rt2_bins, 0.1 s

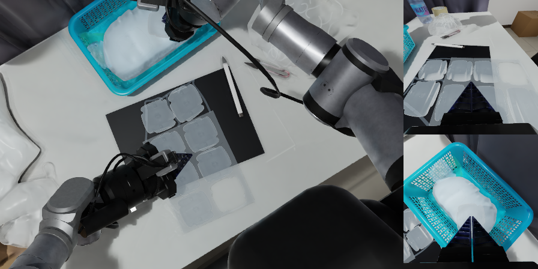R 556 -110 67, 33 38 -86, 77 -64 1, 5. L 284 10 12, -8 -85 -52, -100 9 0, 0. Camera 213 23 1243, 8 -5 -100, -55 -83 0

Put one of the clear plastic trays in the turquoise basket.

0 129 128 129 128 127 128 206 128 128 128 128 128 128 255
